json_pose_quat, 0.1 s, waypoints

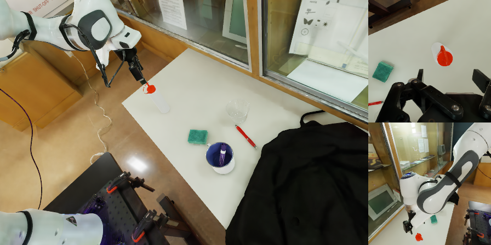R 539 281 249, -2 5 -100, 44 90 3, 88. Camera 386 -399 703, 18 60 -78, 70 -64 -33
{"arm": {"position": [0.539, 0.281, 0.249], "rotation": [0.015, -0.224, -0.974, -0.020], "gripper": 0.088}}

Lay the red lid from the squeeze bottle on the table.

{"arm": {"position": [0.545, 0.289, 0.238], "rotation": [0.003, -0.231, -0.973, -0.008]}}
